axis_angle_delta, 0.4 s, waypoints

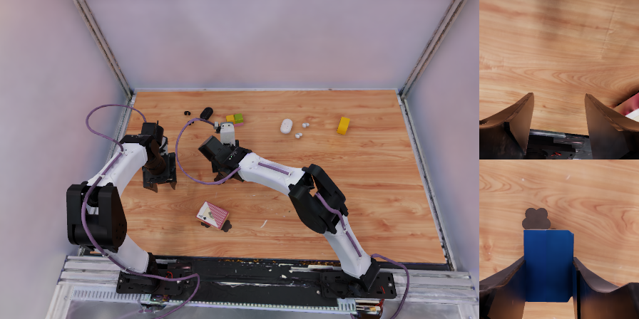R 381 91 78, 70 14 -70, 15 -99 -4, 43. L 287 288 83, 15 3 -99, 17 -99 -1, 53. Camera -144 -19 973, 51 6 -86, 2 -100 -5

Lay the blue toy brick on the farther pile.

right position: -0.7 0.7 -2.6; rotation: -0.81 0.26 -0.52 3.0; gripper: 2.9
left position: 0.0 0.0 0.0; rotation: -0.23 -0.97 -0.05 0.1; gripper: 5.2
